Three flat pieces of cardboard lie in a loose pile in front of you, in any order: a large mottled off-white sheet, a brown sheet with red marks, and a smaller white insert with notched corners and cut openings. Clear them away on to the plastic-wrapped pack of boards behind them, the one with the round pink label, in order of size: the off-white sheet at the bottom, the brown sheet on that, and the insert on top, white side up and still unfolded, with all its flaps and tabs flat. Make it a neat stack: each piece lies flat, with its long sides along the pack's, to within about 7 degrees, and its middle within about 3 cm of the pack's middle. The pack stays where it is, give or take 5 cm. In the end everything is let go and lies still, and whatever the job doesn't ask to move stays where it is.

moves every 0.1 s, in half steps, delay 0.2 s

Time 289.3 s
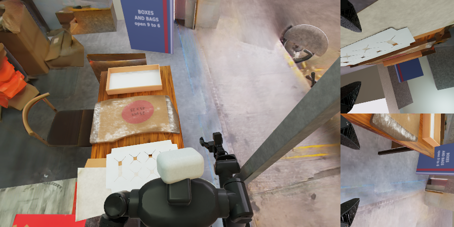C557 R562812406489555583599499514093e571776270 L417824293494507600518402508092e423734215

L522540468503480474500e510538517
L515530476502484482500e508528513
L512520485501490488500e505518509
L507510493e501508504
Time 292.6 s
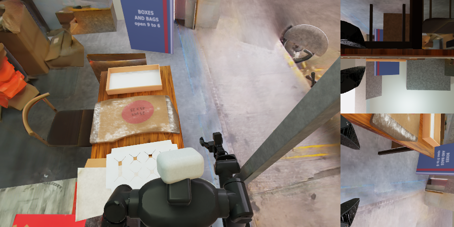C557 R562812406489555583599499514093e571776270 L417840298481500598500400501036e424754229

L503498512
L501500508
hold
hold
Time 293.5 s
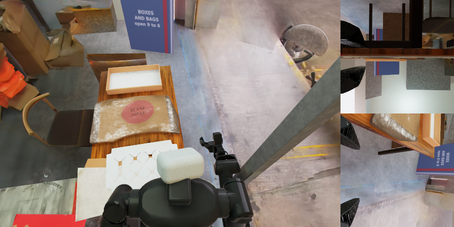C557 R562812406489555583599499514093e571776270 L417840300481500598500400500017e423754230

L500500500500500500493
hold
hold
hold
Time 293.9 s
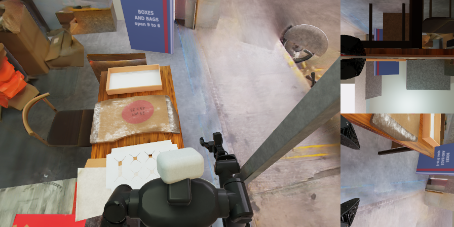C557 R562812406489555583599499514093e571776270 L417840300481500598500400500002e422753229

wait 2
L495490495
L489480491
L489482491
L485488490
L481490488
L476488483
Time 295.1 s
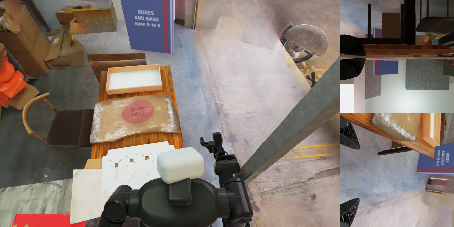C557 R562812406489555583599499514093e571776270 L410836294481501598500400501002e418750228

L482494486
L478494483
L474496481
L474496481
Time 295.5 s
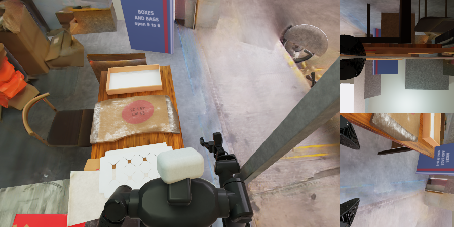C557 R562812406489555583599499514093e571776270 L406836291481501598500400501002e417749228

L474496481
L476496483
L478496485e506502499
L485496492e508502497
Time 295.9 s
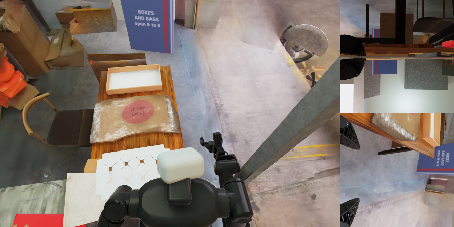C557 R562812406489555583599499514093e571776270 L402835288481501598500400501002e416749228

L483496490
L485496488
L486496486
L485496488
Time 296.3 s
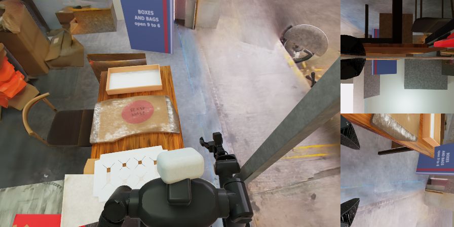C557 R562812406489555583599499514093e571776270 L399835286481501598500400501002e416749228

L487496492
L489496495
L489496495
L489496495
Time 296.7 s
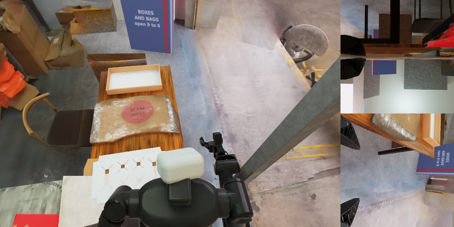C557 R562812406489555583599499514093e571776270 L397835284481501598500400501002e416749228

L491496495e510506497
L492498497e512506497
L489498495
L491498495
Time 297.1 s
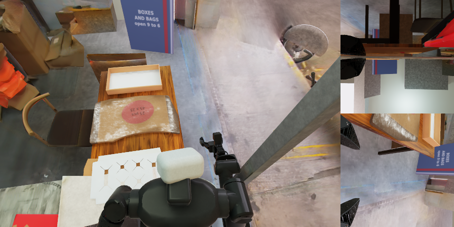C557 R562812406489555583599499514093e571776270 L395835283481501598500400501002e416749229

L495496495
L494496497
L492496497
L492496497
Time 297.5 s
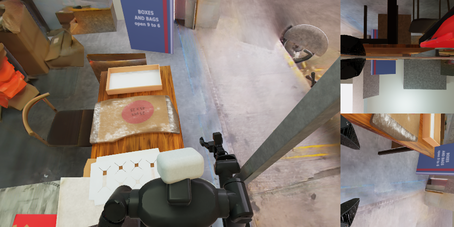C557 R562812406489555583599499514093e571776270 L394835282481501598500400501002e416750229

L492496497
L492496497
L493496495e510506499
L494496497e512506497
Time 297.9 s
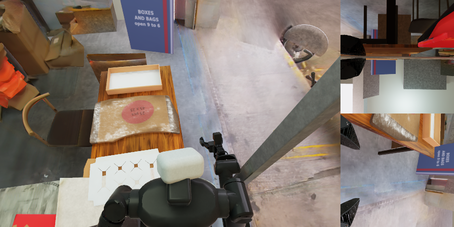C557 R562812406489555583599499514093e571776270 L393835281481501598500400501002e416750229

L494498497
hold
hold
hold
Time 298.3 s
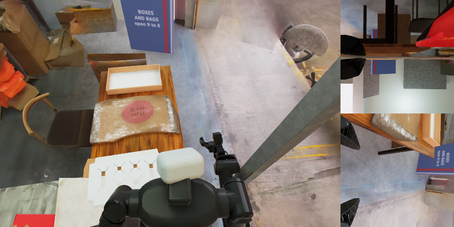C557 R562812406489555583599499514093e571776270 L392835280481501598500400501002e417748227

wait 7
L500488502492500499499
L500478504484500498499
L496466500482500498499
L498464502482500498499
L498474502488500499499
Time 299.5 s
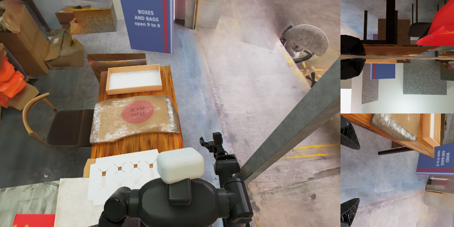C557 R562812406489555583599499514093e571776270 L392832281481510598499400510002e416741223

L498476502490500499499
L499476506488500499499
L499468506488500499499
L497468506488502499499
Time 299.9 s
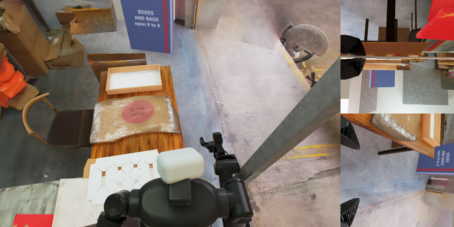C557 R562812406489555583599499514093e571776270 L392827282481518596498402518002e413729218

L497470506488502501499
L497470506486500500499
L500474504488500499499
L501484490
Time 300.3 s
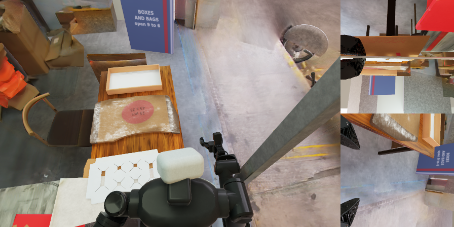C557 R562812406489555583599499514093e571776270 L392821284481528594497404528002e411718215

L503494476
L506498468
L508500465
L508500465496500500499
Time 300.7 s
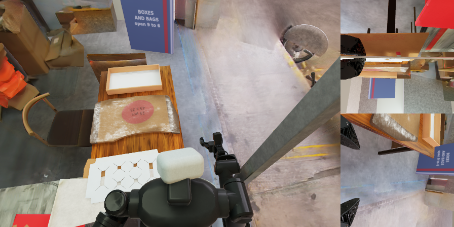C557 R562812406489555583599499514093e571776270 L392819281482529594497404529002e411714214

L506500465
L506500465
L505500474
L505498474494498499499
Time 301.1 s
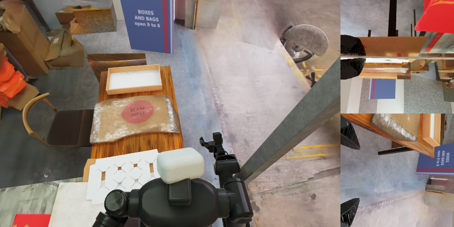C557 R562812406489555583599499514093e571776270 L393818275482529594497404529002e412712214

L505494472494500499499
L506492468494500499499
L508490469494500499499
L508490469492500499499
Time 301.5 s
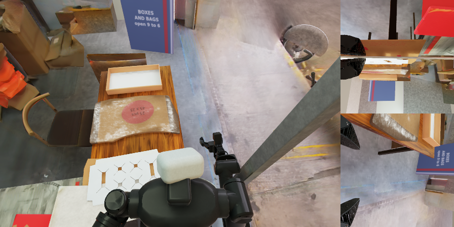C557 R562812406489555583599499514093e571776270 L394817270482532593497405532002e412709213

L508490469494500499499
L508490471494500499499
L508488471492500499499
L508486471492500499499
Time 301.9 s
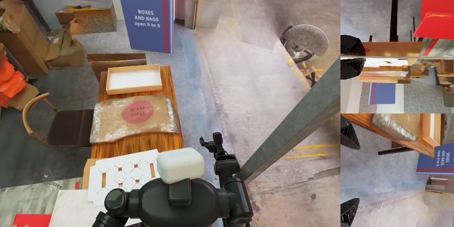C557 R562812406489555583599499514093e571776270 L395815265482535592497406535002e413705212

L505484472492500499499
L505482474492500499499
L505482474490500499499
L505484472490500501499
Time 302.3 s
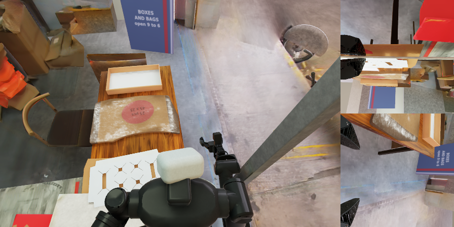C557 R562812406489555583599499514093e571776270 L397811259482541590495409540002e413699212

L505484472492500501499
L505482476490500499499
L505478478488500499499
L504476480488500499499
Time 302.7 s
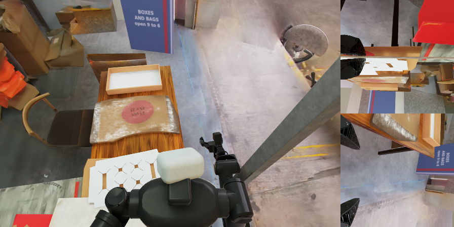C557 R562812406489555583599499514093e571776270 L398808255482546587495411546002e413692213

L502478480488500499499
L502478480488500501499
L503476478488500501499
L504476480488500499499
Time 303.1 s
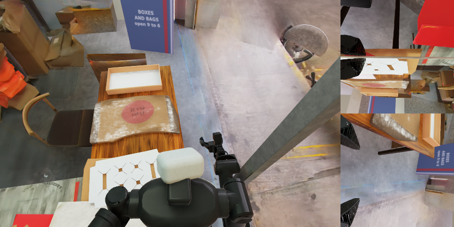C557 R562812406489555583599499514093e571776270 L399804252483552584495415552002e413685215

L504476482488500499499
L504474486486498498499
L503472488486498498499
L503474490488500501499
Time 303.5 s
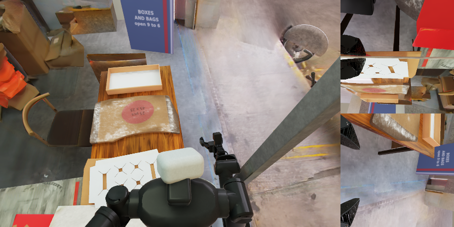C557 R562812406489555583599499514093e571776270 L400798248483560579493420559002e413676218

L501476488488500501499
L503474488486500498499
L503472488486500498499
L503474490488500499499
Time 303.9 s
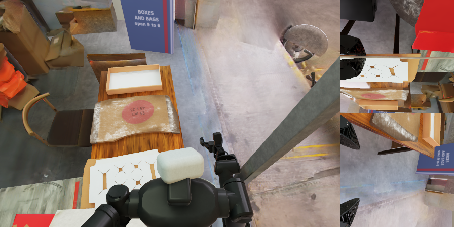C557 R562812406489555583599499514093e571776270 L400794247484565574493424565002e414668221

L501474494500500500499
L499470496514500502499
L499472494518500502499
L501476494516498502499
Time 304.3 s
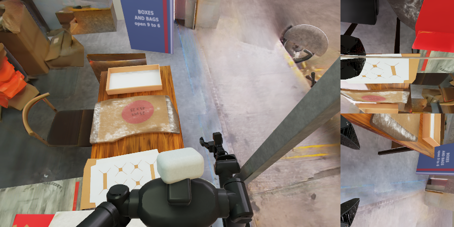C557 R562812406489555583599499514093e571776270 L400788247484564575494423564002e414664224

L501488494508498501499
L501500494
L500502496
hold
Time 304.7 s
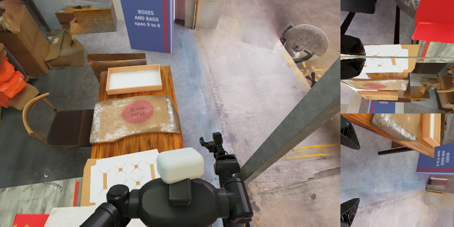C557 R562812406489555583599499514093e571776270 L400784246483558580494419558002e415665222

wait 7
L501504504e500502498
L502516514502502500499e499514490
L506532535508502499499e498534480
L509550556514502500499e500554470
L513562574516502500499e498572466
